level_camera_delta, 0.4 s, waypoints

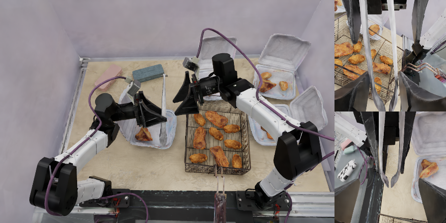R -4 690 423, -97 14 -18, -8 51 85, 88. L -55 722 402, 99 -2 13, 10 -50 -86, 39. Camera 986, -5 87 50, 100 5 0

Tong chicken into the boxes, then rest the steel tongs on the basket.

R467506499500500500499 L500499500499500500491
